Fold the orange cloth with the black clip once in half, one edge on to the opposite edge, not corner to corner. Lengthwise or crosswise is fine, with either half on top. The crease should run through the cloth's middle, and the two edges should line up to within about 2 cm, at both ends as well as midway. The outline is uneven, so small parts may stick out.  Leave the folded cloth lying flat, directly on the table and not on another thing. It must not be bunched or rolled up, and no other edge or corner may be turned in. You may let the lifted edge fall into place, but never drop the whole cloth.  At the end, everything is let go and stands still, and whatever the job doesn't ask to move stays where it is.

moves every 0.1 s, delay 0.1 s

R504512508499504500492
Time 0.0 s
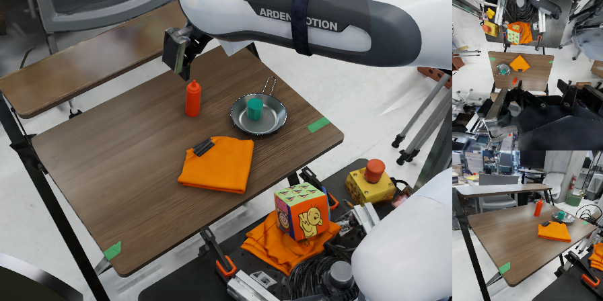C551 R493654416490598515425502434088e585588322

R508525515498508500492
R511536523498511500495
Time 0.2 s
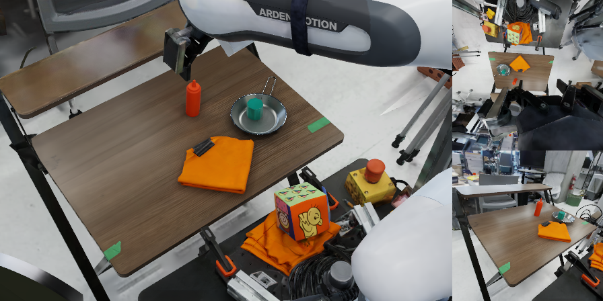C551 R494656417491599514424502436080e585588323

R508530521499509500500
R508532522499510500492
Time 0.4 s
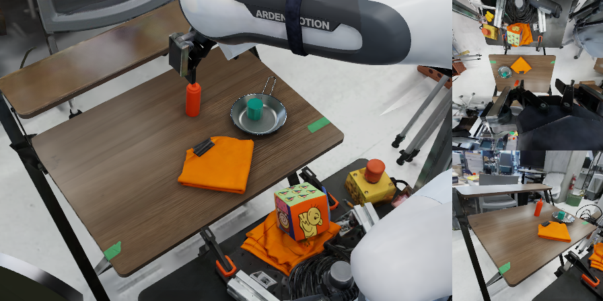C551 R496661420492599513420501439080e583587324

R509533523499511500492
R511538526499512500495
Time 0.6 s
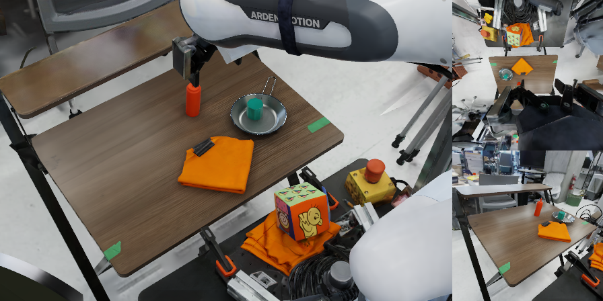C551 R496665422493599512418501443072e581586326

R509529521500509500500
R509531522500510500493
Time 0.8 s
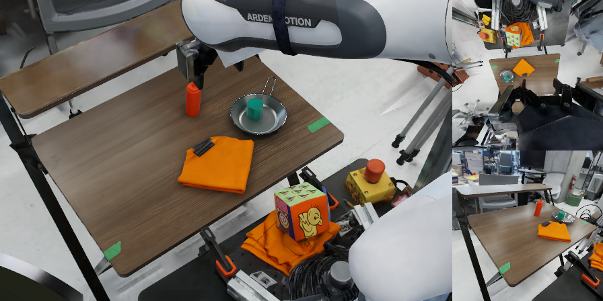C551 R498671425494599511415500448072e579585328

R510533523500511500492
R512538526500513500495
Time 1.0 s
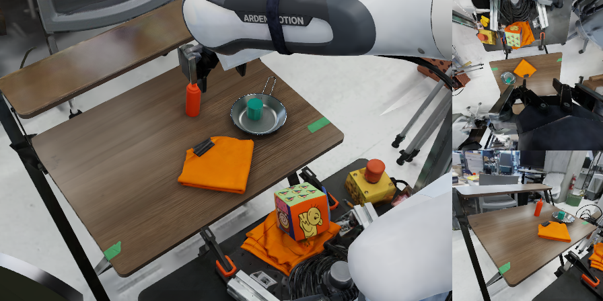C551 R499675428494599510412500452065e577584330

R510530521500509500500
R510532521500510499492
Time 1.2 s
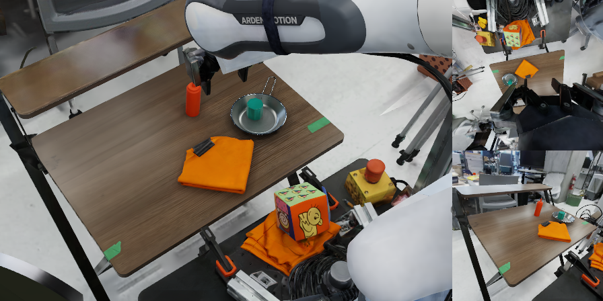C551 R500680431494599509410499457065e575584332

R510534523500511499492
R512539525500512499495
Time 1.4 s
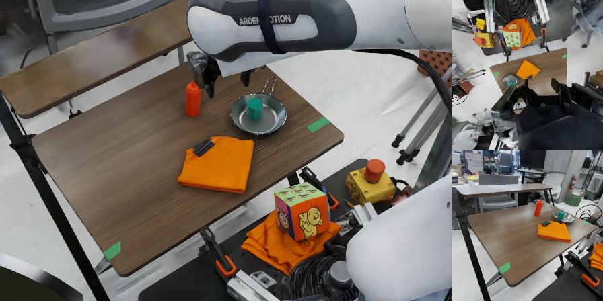C551 R501684433495600509408499461056e573583336

R510531520501509499500
R510533521500509499493
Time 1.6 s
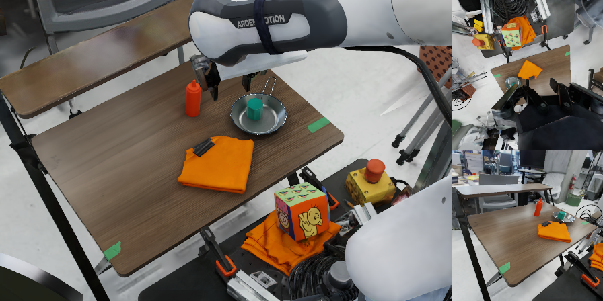C551 R503690436496600508406499466057e570582339

R510535522500511499492
R512540524500512499495
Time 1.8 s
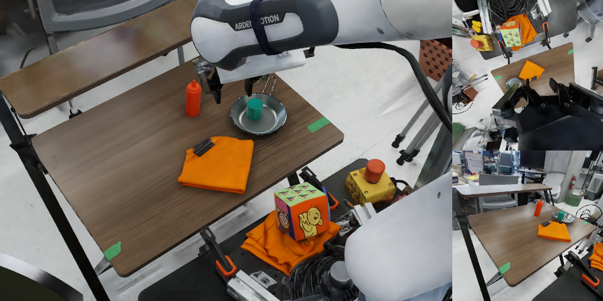C551 R504694438496600507404499471049e568582343

R510531519500509499500
R510534519500510499492
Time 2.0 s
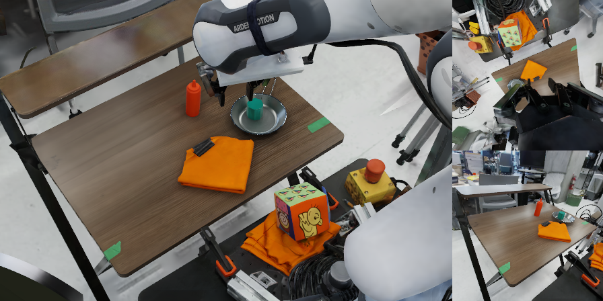C551 R505700441497600506403499476049e566582347

R509536521500511499492
R510540523500512499495
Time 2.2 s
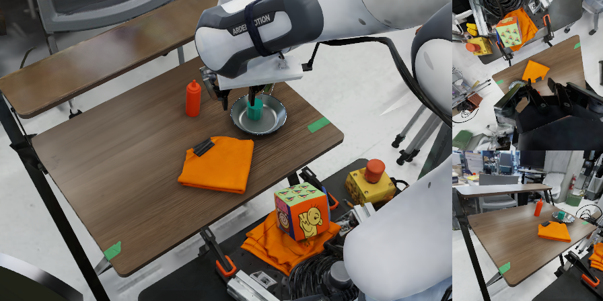C551 R506704442497600506402499481041e564582351

R508531519500509499500
R508534520500509499493
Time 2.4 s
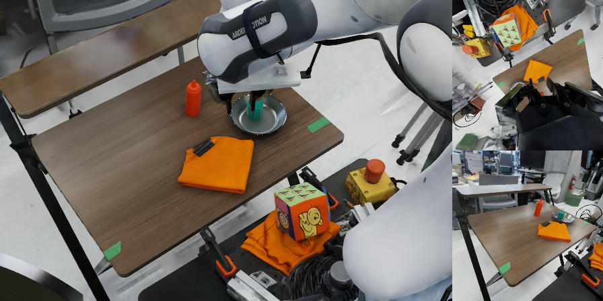C551 R508710445498600505401499486041e562582356

R507535521500510499492
R508540523500512499495
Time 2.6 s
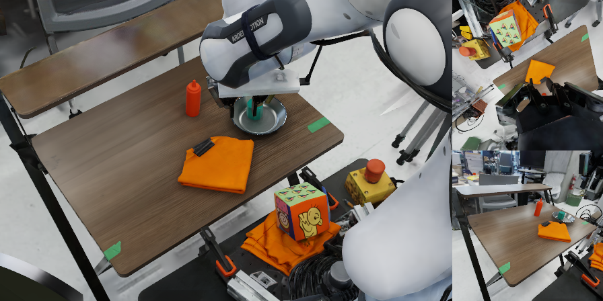C551 R509715446498600504400499490034e560583360

R507531520500509500500
R506535520500510500500
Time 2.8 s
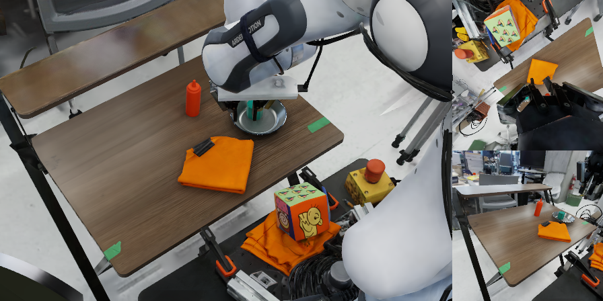C551 R510721448499600503400499496034e558584365

R506537520499511499500
R506542521499512499500
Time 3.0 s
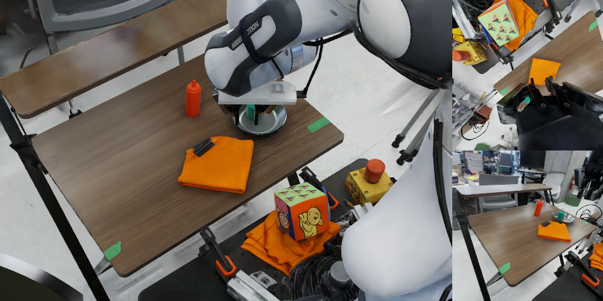C551 R511725450499600502400499501034e556585370

R505533518500509499500
R505536517500509499500
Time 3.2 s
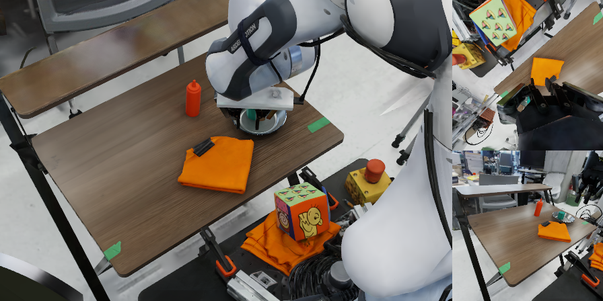C551 R512731452499600501400499506034e554587375

R505539517500510499500
R505541516500511499500
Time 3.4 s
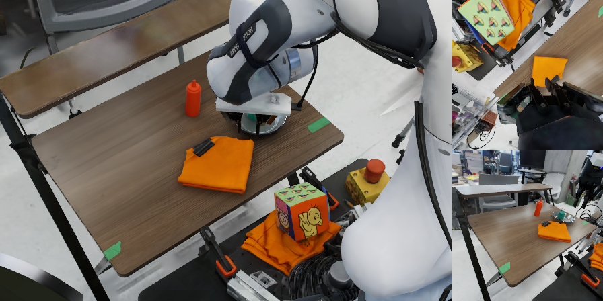C551 R512736453499600500401499511034e552589380

R504534514500509499500
R503531513500505499500
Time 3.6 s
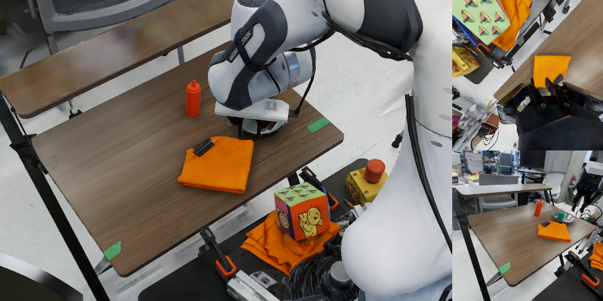C551 R513742454500600499401500516034e551592384

R502527511501503500500
R501523510
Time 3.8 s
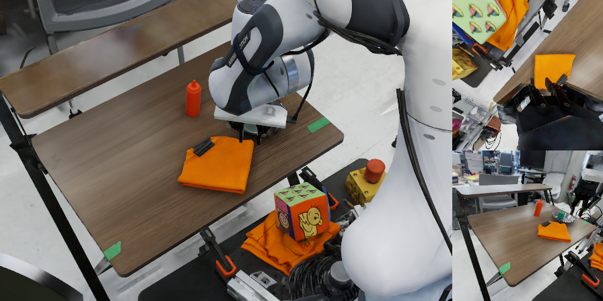C551 R513746455500600498402500518034e549594388

R502521509
R502517508
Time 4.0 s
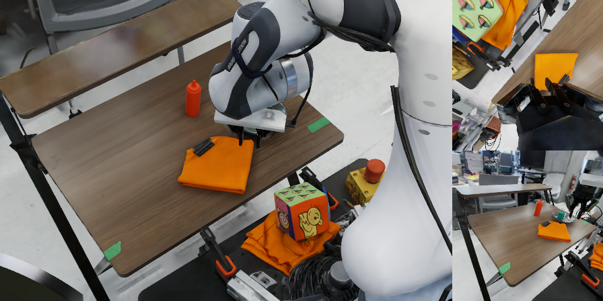C551 R513749455500600498402500518034e548596391

R502514507
R502512507
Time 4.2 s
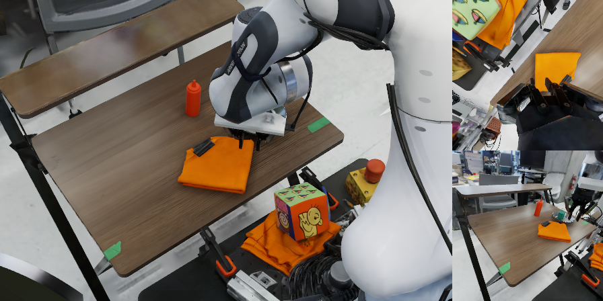C551 R513752456500600498402500518034e548597392

R502511507
R502510507
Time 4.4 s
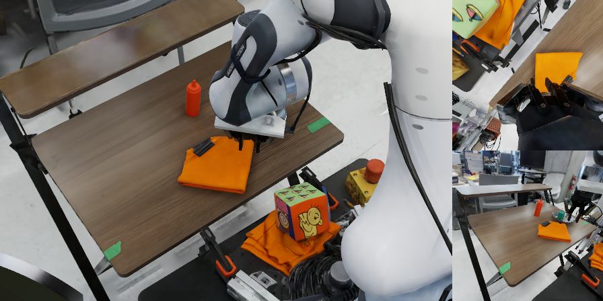C551 R513753456500600498402500518034e547598394

R502510507
R502507506
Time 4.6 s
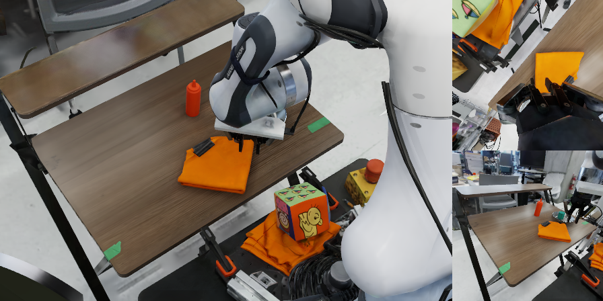C551 R513755456499600498402500518034e547599395

R502504506
R502502505
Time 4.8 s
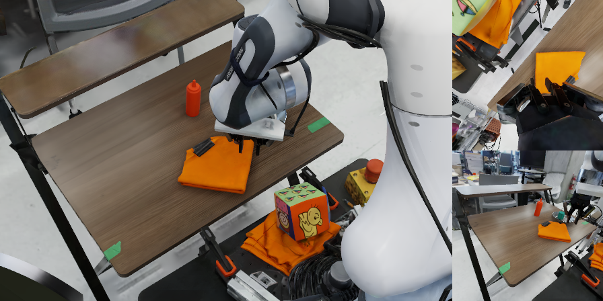C551 R513756456499600498402500519034e546599395

R502501505
R502500505
